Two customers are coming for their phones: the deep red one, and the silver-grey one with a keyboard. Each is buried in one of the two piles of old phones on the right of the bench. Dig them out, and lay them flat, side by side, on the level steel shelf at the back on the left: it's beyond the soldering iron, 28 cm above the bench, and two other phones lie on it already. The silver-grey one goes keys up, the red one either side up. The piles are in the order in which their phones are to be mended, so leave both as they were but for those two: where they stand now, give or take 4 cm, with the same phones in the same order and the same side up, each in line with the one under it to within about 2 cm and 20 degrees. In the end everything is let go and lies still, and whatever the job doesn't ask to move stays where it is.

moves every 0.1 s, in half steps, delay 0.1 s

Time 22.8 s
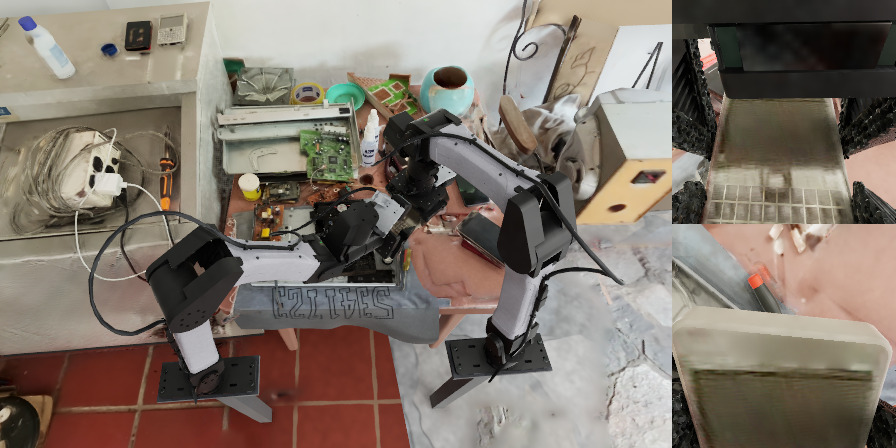C558 R539690374500600498566498425083 L533687368569540561566501425068

R498504501
R498508501 L500496500
R498508501 L500496500
R517502516 L481486483
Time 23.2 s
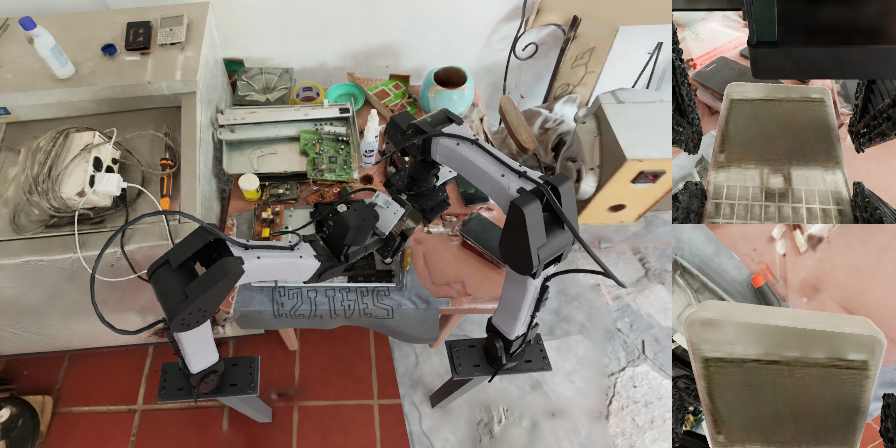C558 R539690374500600499566499425091 L534688368569540560566501425068

R535496533 L462478468
R569490564500490498500 L421456452502496500490
R590486588503480497500 L387432442502494499490
R603508593504454493500 L365406470507484496490
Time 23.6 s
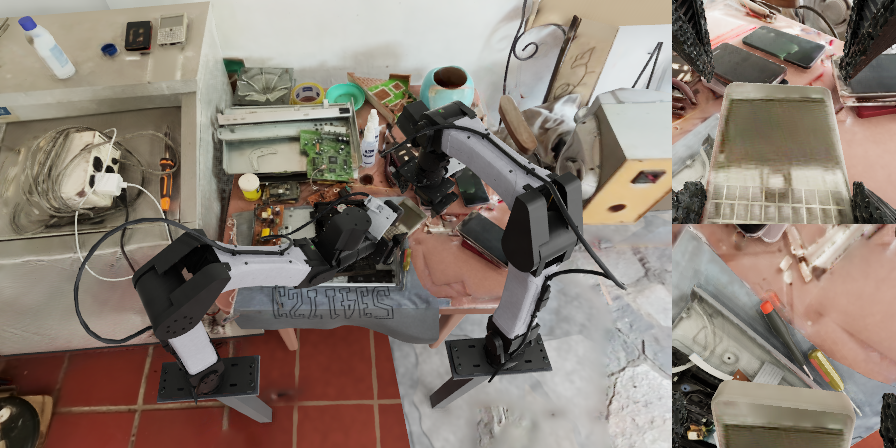C558 R545687381498600504566504425091 L527687364568542560566501425068

R608536588503432486500 L355400504507474496490
R601556584507414481500 L348414541506462499490
R592562594514406483500 L342436558501456504490
R587566601520402484496 L346448566498452508490
